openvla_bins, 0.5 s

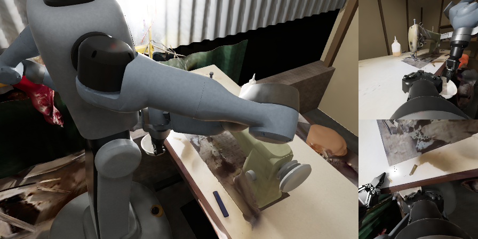R -92 135 1054, -13 53 84, 22 84 -49, 3. L -49 -4 1110, 88 45 -11, -40 61 -68, 0. Camera 754, 0 -74 -67

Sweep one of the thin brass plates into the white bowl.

128 128 128 128 128 128 0 127 134 124 128 131 131 0
